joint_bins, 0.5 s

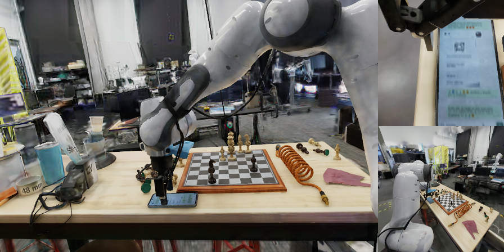R joints 22 22 14 -113 -8 133 -27, 500 344 18, -2 -2 -100, 92 -40 -1, 88. Camera -217 432 441, 94 -25 -24, -28 -95 -10

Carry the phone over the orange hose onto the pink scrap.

128 128 128 128 128 128 128 255
